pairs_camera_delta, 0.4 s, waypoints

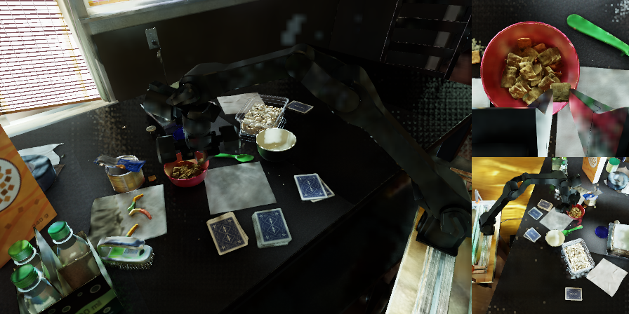R -90 7 697, -7 52 85, 96 -19 19, 15. Camera 503, -6 -79 -61

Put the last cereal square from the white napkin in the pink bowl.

position x=-27 y=+23 z=+1 rotation rx=+2.7 ry=-8.5 rz=-7.2 grip=-1
